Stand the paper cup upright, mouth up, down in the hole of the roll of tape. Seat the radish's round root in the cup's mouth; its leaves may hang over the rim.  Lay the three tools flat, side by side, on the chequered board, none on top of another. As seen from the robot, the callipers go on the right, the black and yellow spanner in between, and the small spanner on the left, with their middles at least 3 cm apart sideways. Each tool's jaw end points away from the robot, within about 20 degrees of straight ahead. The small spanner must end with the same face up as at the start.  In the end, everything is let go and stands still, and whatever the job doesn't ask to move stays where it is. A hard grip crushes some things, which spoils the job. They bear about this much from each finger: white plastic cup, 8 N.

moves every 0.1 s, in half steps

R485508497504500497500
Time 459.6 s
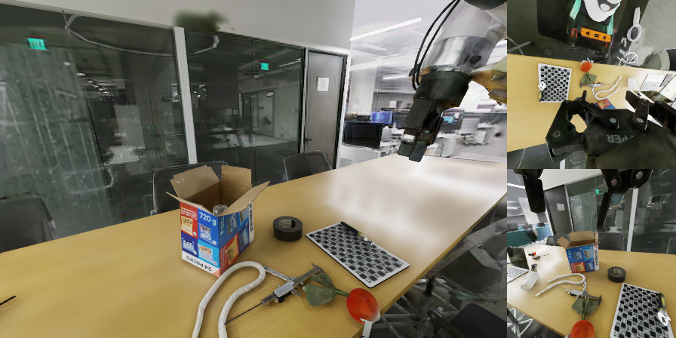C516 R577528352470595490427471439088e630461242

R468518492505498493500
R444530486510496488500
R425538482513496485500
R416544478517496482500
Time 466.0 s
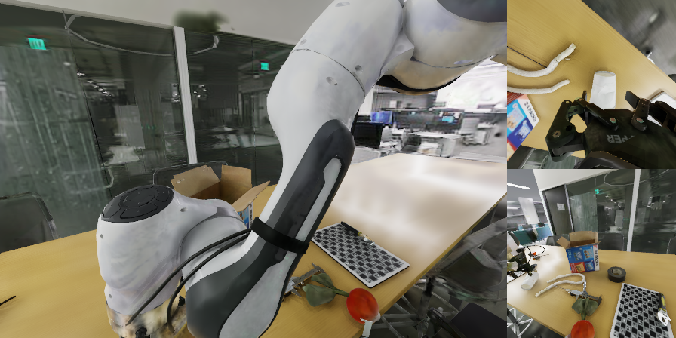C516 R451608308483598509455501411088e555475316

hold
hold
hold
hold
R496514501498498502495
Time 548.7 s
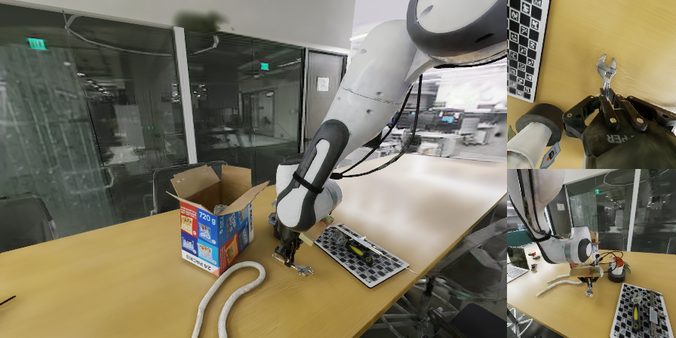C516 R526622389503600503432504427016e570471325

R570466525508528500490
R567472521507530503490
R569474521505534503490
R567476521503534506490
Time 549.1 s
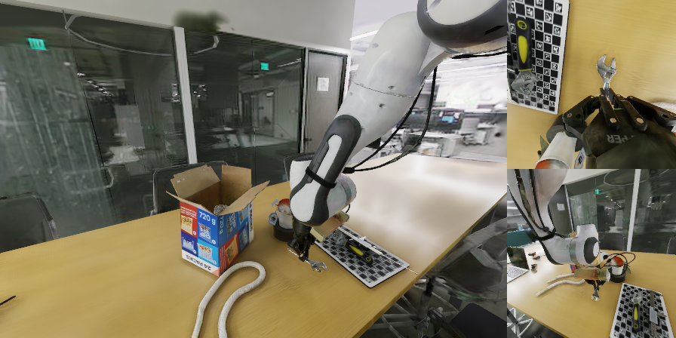C516 R538620392505600504422507438016e574468324

R575474520501538506490
R581474517502542508490
R572476512502538508490
R575476510500540508490
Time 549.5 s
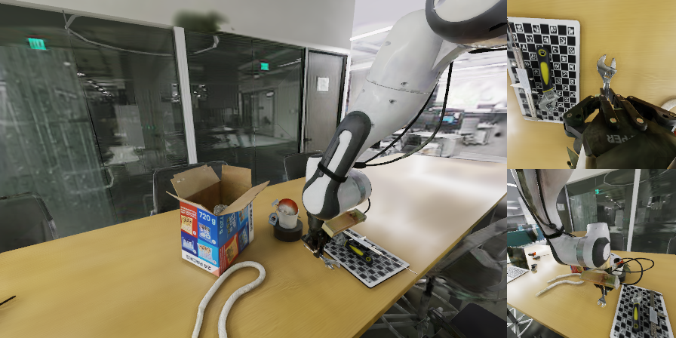C516 R551620394505600502412506453016e578466325

R577476509500542508490
R571476509500540508490
R575476508500540508490
R579474509500542508490
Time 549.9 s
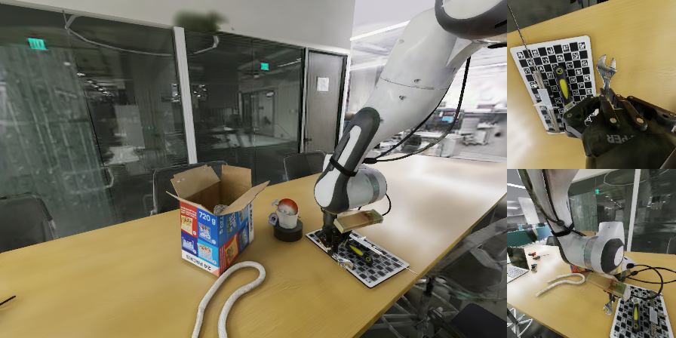C516 R564619395504600499404503471016e583465325

R571476507500540508490
R565476508499536506490
R556476505499534506490
R533478504501568504490
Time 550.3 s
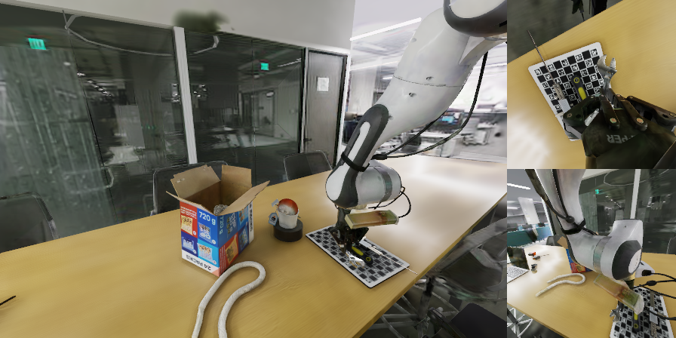C516 R575618396502600498400502490016e587464325

R515478501503604504490
R498480500502630502490
R487482498502642502490
R485482499502646502490
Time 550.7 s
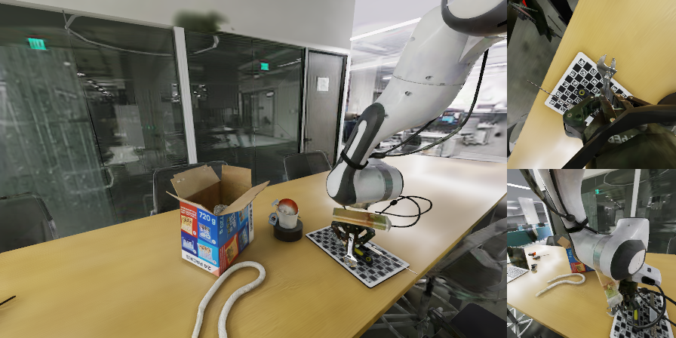C516 R577617396501600498414502552016e584463324

R488486500502648500490
R493488504502650500490
R495490505502650500490
R497494507502650500490
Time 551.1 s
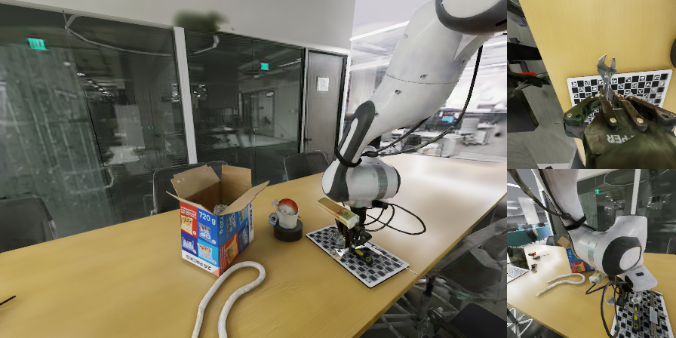C516 R576616395501600498474502597016e580463321

R498496509502650500490
R496498511502652498490
R494498513502652498490
R493496516502650498490
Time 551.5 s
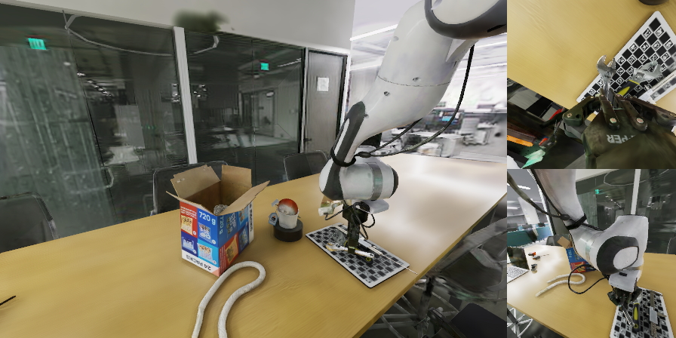C516 R576616394501600497550502587016e575464319

R491496518504650497490
R492514520504606499490
R492530520504562499490
R496530519502528500490
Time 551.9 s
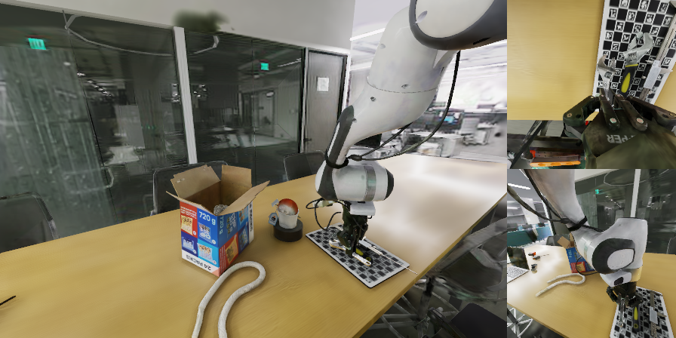C516 R576617394501600497585501553016e570466318

R496532521502514500490
R492530524504508501490
R489528525505506503490
R491526526505504503490
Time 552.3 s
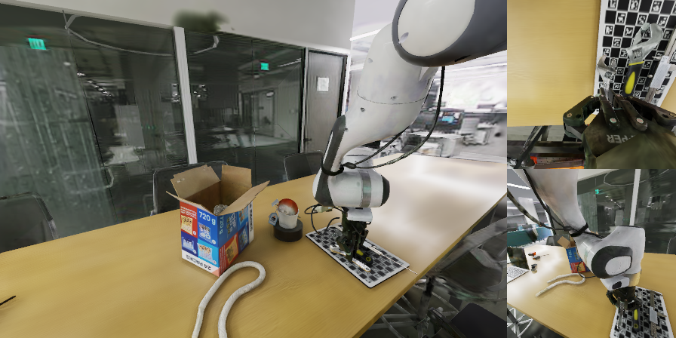C516 R576622393502600496588500548016e567469321

R493520528507504503490
R496518529507502505490
R493516528507502505490
R493518528507500505490e491518518
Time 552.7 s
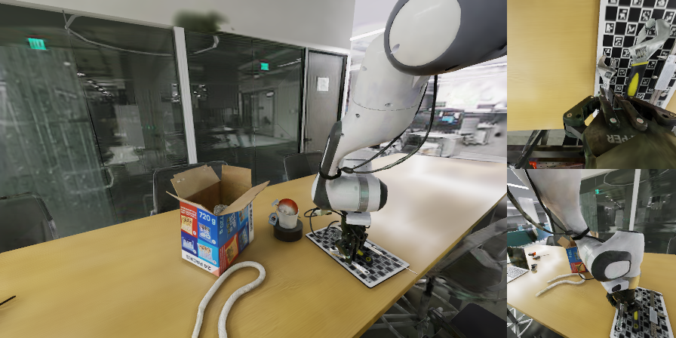C516 R576626393502600495588500547016e565472323

R495514527507500505490
R495510527507498503490
R495504525507498503490
R493502526507500503490
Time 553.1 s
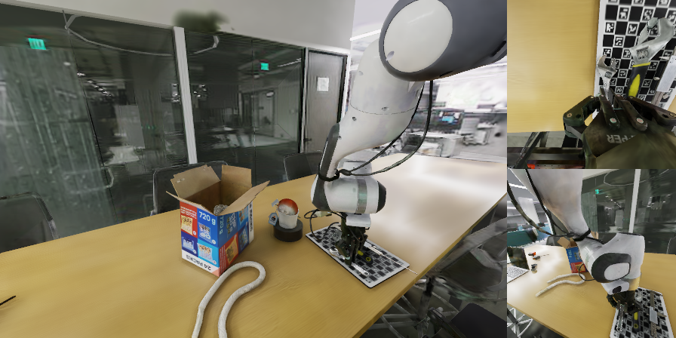C516 R576627393502600496588500547016e565473324

R494502524507500503490
R494502524507500503490
R496502521505500503490
R497500515
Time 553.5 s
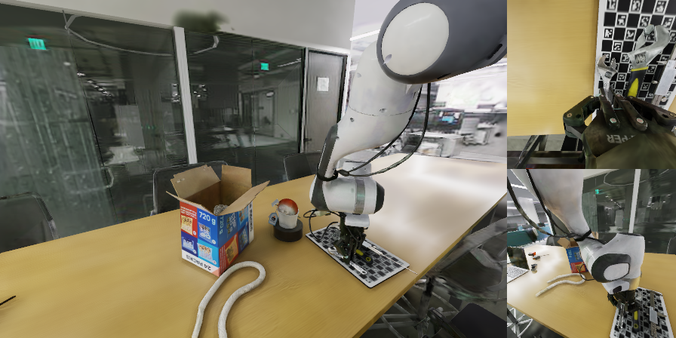C516 R576627396501600498588500547015e564474324

R500500508
hold
hold
hold
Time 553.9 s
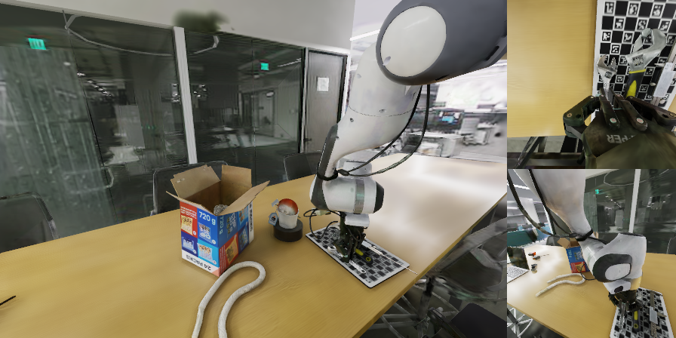C516 R576627397500600498588501547015e565474325

hold
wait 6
R500498498500500500521
R500498498500500500521
R500498498500500500521
